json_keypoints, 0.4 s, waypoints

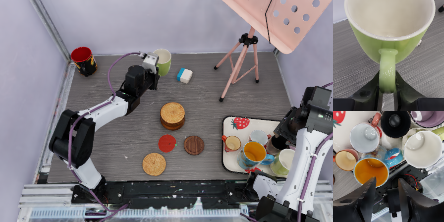R 136 -372 229, 32 -24 -91, -66 -75 -3, 33. L 456 70 178, 86 -41 -29, -43 -90 1, 14. Camera -172 10 951, 50 2 -86, -1 -100 -2
{"right": {"points": [97.5, -342.5, 339.1, 154.0, -351.9, 230.3, 118.7, -391.8, 228.5]}, "left": {"points": [352.5, 119.2, 212.7, 448.9, 54.4, 178.4, 463.4, 84.9, 178.2]}}

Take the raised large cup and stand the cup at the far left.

{"right": {"points": [105.2, -385.1, 279.4, 145.9, -391.3, 163.5, 105.2, -426.2, 163.5]}, "left": {"points": [453.3, 202.9, 194.1, 563.5, 169.9, 158.6, 567.5, 189.5, 158.6]}}
